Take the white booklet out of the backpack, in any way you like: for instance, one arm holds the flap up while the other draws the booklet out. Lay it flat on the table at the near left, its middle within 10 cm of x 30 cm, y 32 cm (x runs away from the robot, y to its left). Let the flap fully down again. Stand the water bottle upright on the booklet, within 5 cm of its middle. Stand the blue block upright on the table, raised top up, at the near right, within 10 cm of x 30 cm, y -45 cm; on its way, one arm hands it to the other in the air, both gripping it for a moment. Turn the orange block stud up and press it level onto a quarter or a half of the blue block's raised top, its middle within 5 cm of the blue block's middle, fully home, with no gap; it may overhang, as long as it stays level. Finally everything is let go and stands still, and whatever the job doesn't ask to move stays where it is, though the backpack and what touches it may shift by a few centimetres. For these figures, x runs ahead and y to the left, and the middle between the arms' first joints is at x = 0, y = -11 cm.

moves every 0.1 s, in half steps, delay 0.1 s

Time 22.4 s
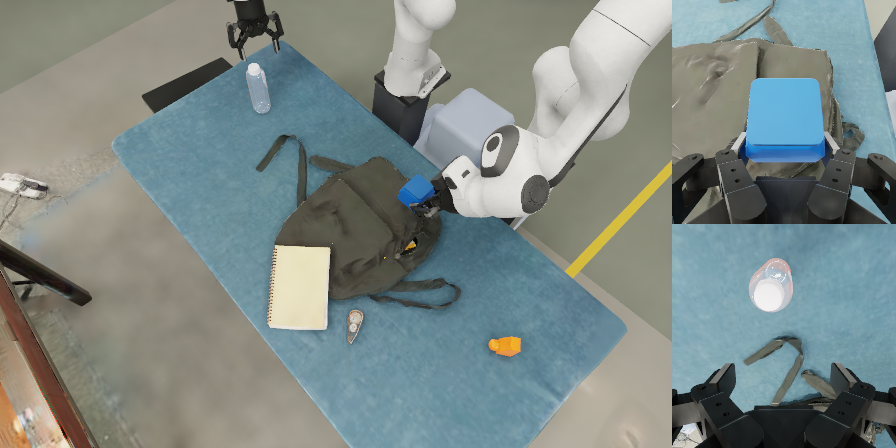C562 R452711493509596474592502540085e555603531 L556730392457579544572501570060e646604429

R575488457500498494500
R579486453497498495500
R586484445495496493500
R573488457497498495500
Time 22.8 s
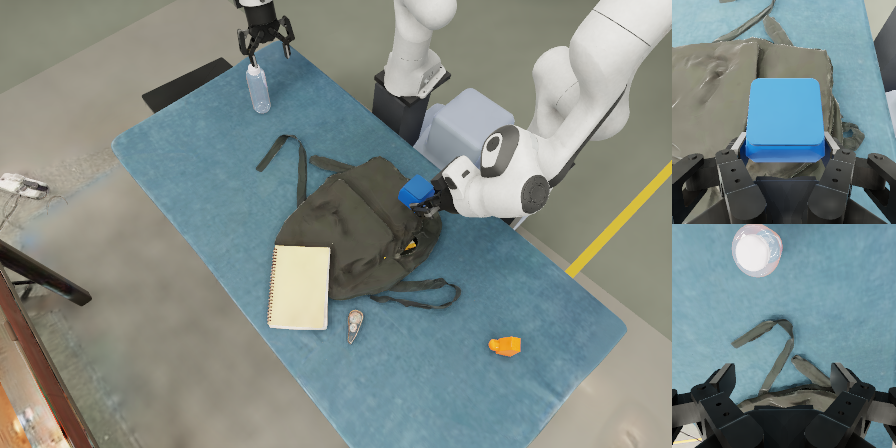C562 R460709486511596472590502543085e560603533 L556730392457579544572501570060e646604429

R575488454497498495500
R578488454495500493500
R585488447495498493500
R571492459498500493500
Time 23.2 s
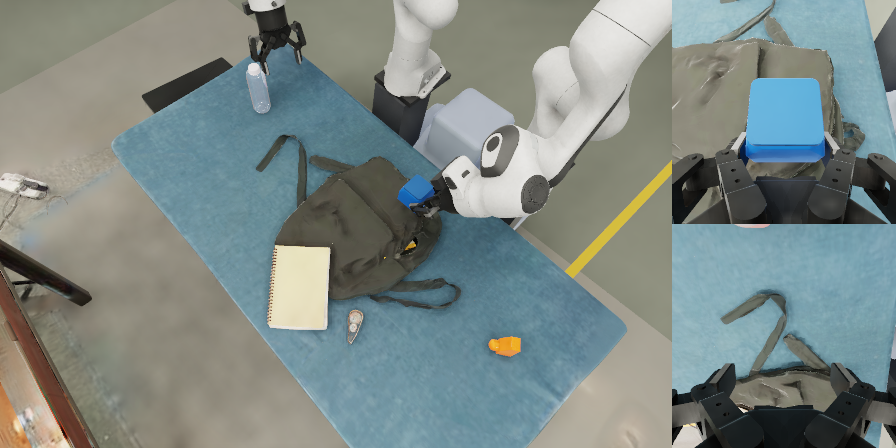C562 R470706476514594468588502547085e565603534 L556730392457579544572501570060e646604429

R575490457498498493500
R578490454498498493500
R583488448495498493500
R570490460
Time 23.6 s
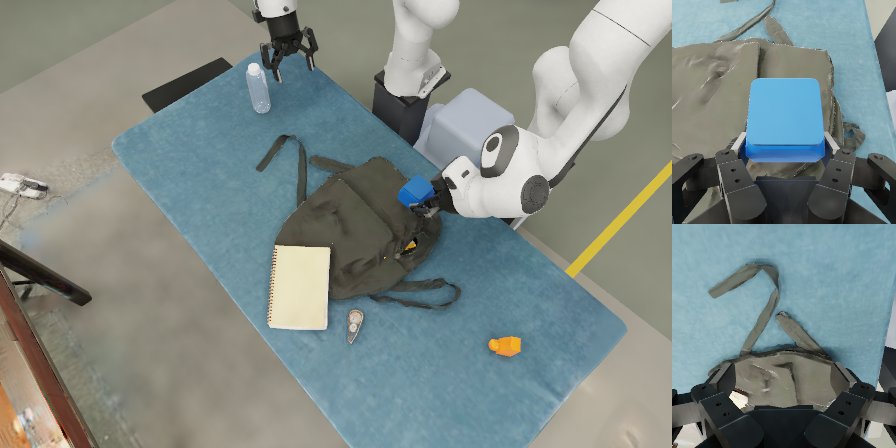C562 R477705469517592466586502550085e569604536 L556730392457579544572501570060e645604429

R573490460500500494500
R575490457498498493500
R582488450497498492500
R569492462500498494500
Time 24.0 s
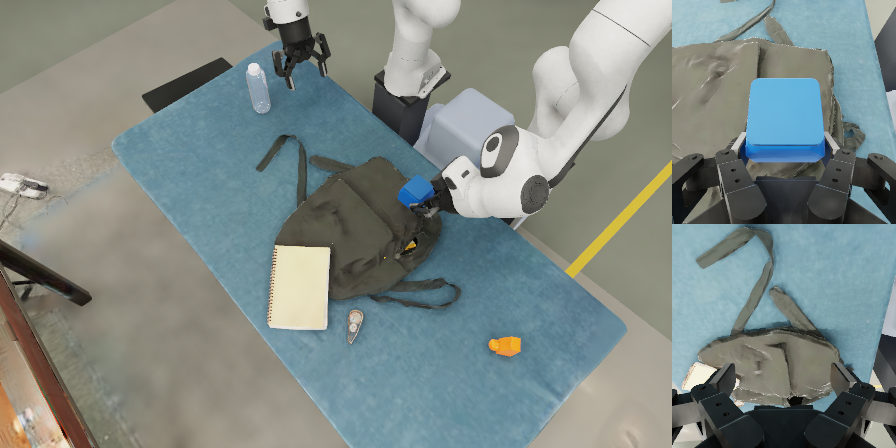C562 R487702459521590463584502554085e572604538 L556730392457579544572501570060e645604429

R571494462500498494500
R574494459498498493500
R581492451498498493500
R566496465500500494500
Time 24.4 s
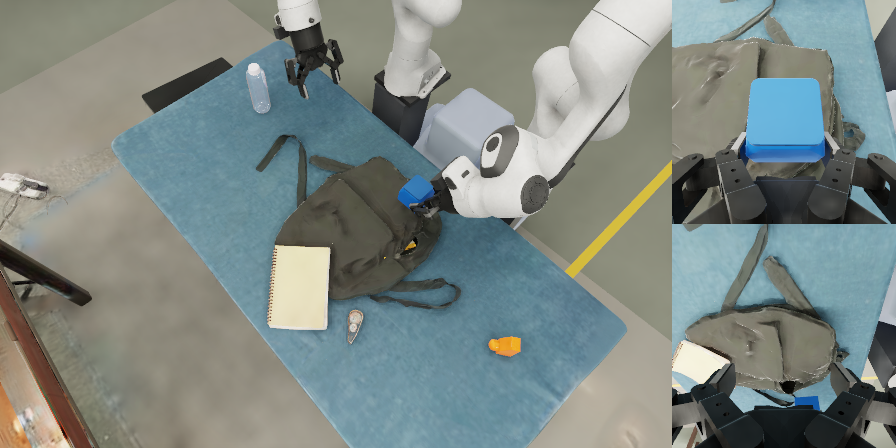C562 R496701450525588461582502557085e574605539 L556730392457579544572501570060e645604429

R569500462500500494500
R568502459500498494500
R575506452498498493500
R561508461
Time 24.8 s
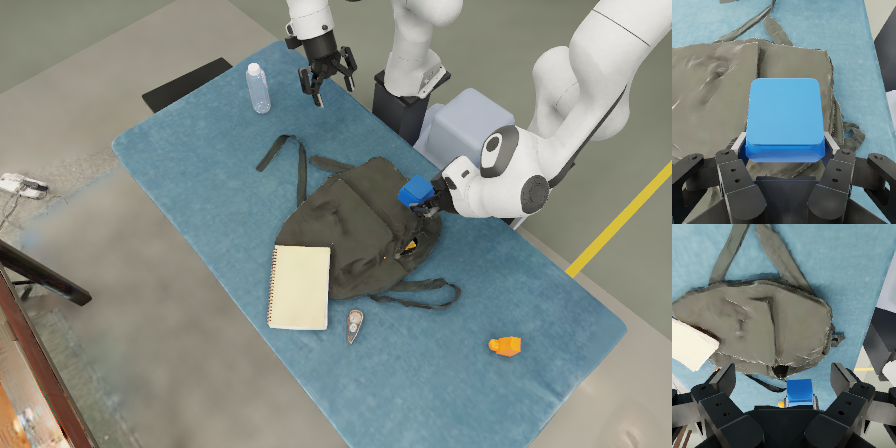C562 R506699442530586459580502561085e574605540 L556730392457579544572501570060e645604429

R560512460501500496500
R560516454500500497500
R566520447498498496500
R554522457
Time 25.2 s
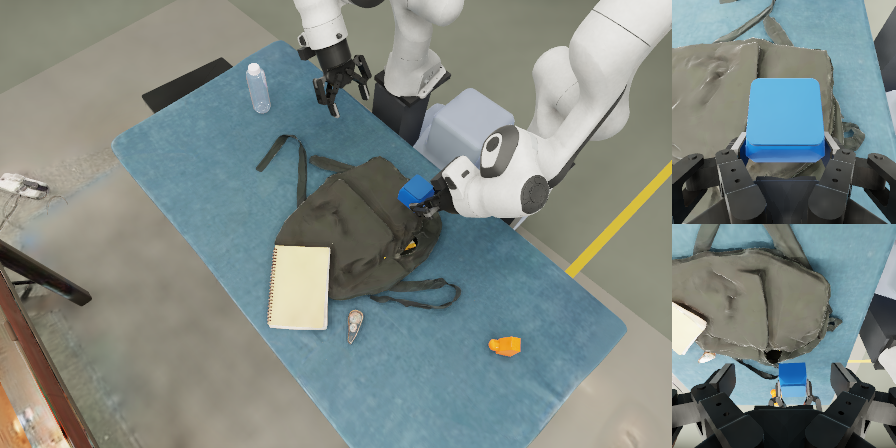C562 R515699434533584457577502563085e574605540 L556730392457579544572501570060e645604429

R554526454501498496500
R554528449501498493500
R557532439501498493500
R545532449502498494500
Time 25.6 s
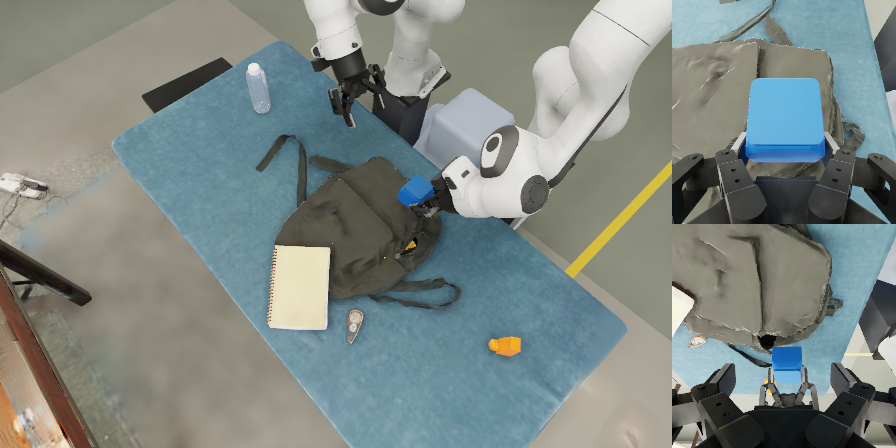C562 R524699427536582455576502565085e574605539 L556730392457579544572501570060e645604429

R546534445502496494500
R549534439500496494500
R555534429498494493500
R543532439500494494500
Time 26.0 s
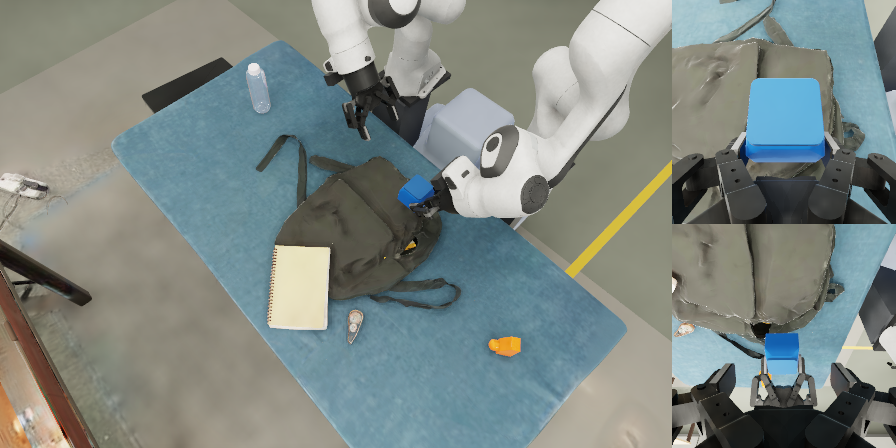C562 R531702420539580454574502567085e571604537 L556730392457579544572501570060e645604429

R542546441501496496500
R539560441
R543572437501498499500
R535564448
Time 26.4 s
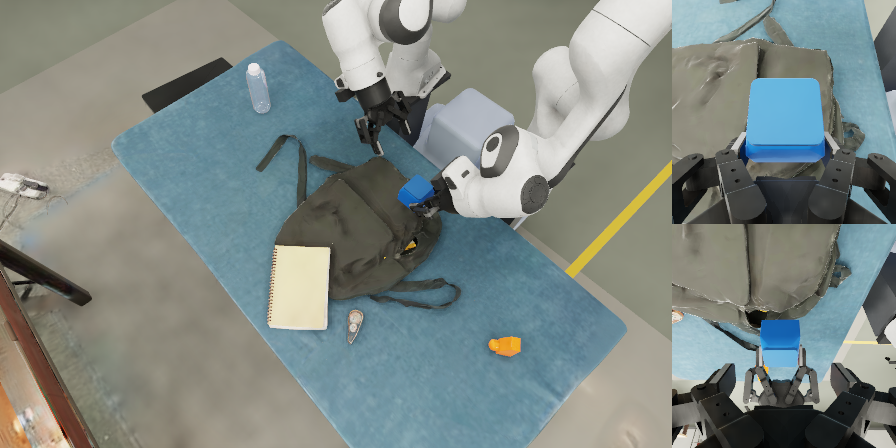C562 R539707411541578453573502568085e567604531 L556730392457579544572501570060e645604429

R535570451
R533576451
R533578451
R529574456
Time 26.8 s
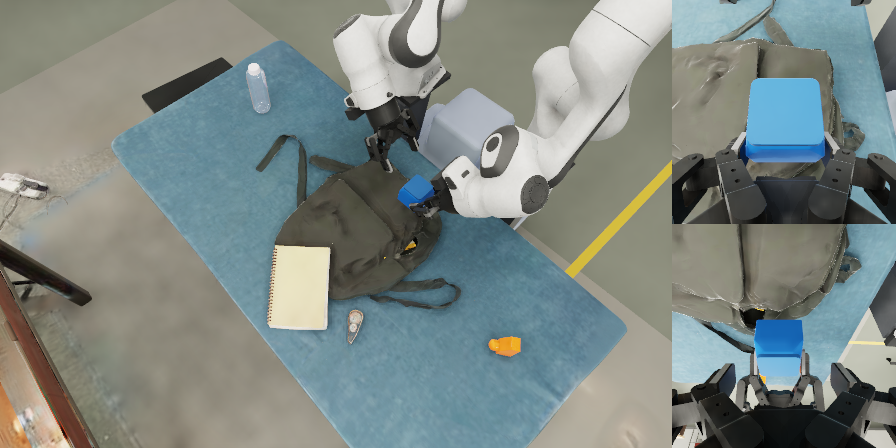C562 R545715406542578454573502568085e563604523 L556730392457579544572501570060e645604429

R526566459
R522558463
R519548466
R513536474
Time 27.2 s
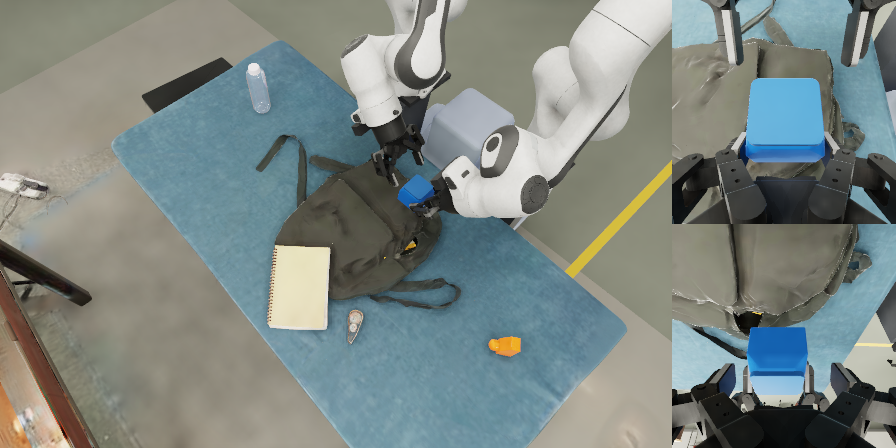C562 R548722402542578454573501569085e560604516 L556730392457579544572501570060e645604429

R513532477
R511528478
R513528479
R513530479
